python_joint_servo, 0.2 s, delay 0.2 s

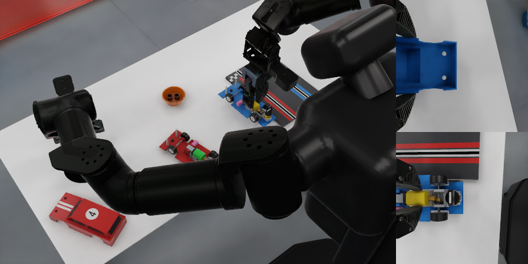R joints -86 -38 109 -86 29 -38 56, 432 -156 57, 2 0 -100, -8 100 0, 24. L joints -70 47 -73 -63 73 51 -2, 625 346 74, 47 -14 -87, -28 -96 0, 80. Camera -280 566 1170, 51 -36 -78, -59 -81 -1
right.servo_j([-1.506, -0.665, 1.905, -1.501, 0.505, -0.672, 0.985])
right.gripper.move(0.024)
left.servo_j([-1.214, 0.819, -1.282, -1.107, 1.269, 0.886, -0.040])
left.gripper.move(0.080)

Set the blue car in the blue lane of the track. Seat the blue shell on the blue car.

right.servo_j([-1.530, -0.738, 1.919, -1.437, 0.555, -0.785, 0.907])
right.gripper.move(0.012)
left.servo_j([-1.215, 0.819, -1.282, -1.107, 1.269, 0.887, -0.040])
left.gripper.move(0.068)
